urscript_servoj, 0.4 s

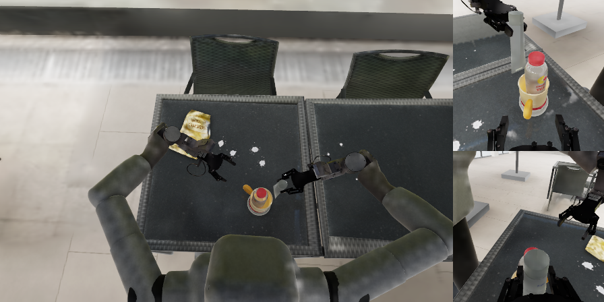R joints 98 68 -129 -91 70 -34 70, 324 -162 263, -21 92 -32, 97 25 8, 35. L joints -84 31 115 -60 -72 -26 -78, 399 34 219, -45 -79 -42, -87 50 0, 70. Camera 64 31 1231, 39 1 -92, -2 -100 -2
servoj([1.7074, 1.1832, -2.2467, -1.5798, 1.2147, -0.5862, 1.2183]) # right
rq_move(129) # right
servoj([-1.4704, 0.5332, 2.0134, -1.0553, -1.2540, -0.4575, -1.3674]) # left
rq_move(2) # left

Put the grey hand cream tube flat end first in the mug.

servoj([1.6994, 1.2116, -2.2590, -1.6380, 1.2564, -0.5335, 1.1661]) # right
rq_move(255) # right
servoj([-1.4678, 0.5297, 2.0140, -1.0367, -1.2582, -0.4638, -1.3820]) # left
rq_move(0) # left
